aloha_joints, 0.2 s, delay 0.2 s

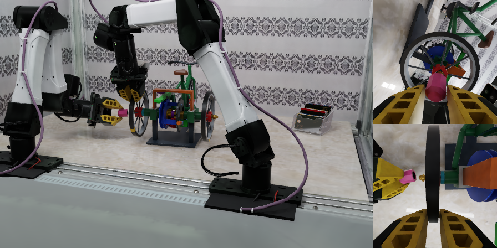R joints 67 122 116 -73 18 61, 229 93 146, 36 3 -93, 7 -100 -1, 12. L joints 4 108 20 63 81 -90, 273 161 85, 22 -97 -8, 42 2 91, 24. Camera -865 -412 398, 92 29 -27, 30 -95 1
[0.075, 1.881, 0.357, 1.105, 1.422, -1.572, 0.25, 1.171, 2.137, 2.030, -1.274, 0.322, 1.063, 0.13]

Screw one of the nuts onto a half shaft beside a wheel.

[0.072, 1.929, 0.361, 1.288, 1.464, -1.673, 0.00, 1.169, 2.146, 2.026, -1.274, 0.307, 1.060, 0.00]
